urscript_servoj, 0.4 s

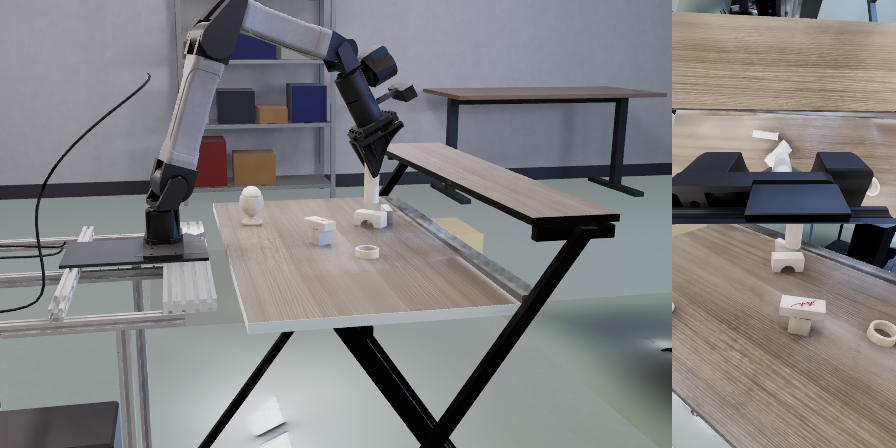R joints 15 109 90 -45 6 11, 415 105 117, 47 1 -88, 4 -100 1, 27. Camera 21 -1400 382, 20 95 -24, 98 -21 0
servoj([0.2690, 1.8944, 1.5729, -0.7773, 0.1072, 0.2001])
rq_move(161)

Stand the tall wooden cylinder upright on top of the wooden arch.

servoj([0.2859, 1.8957, 1.5491, -0.7359, 0.1139, 0.2100])
rq_move(179)
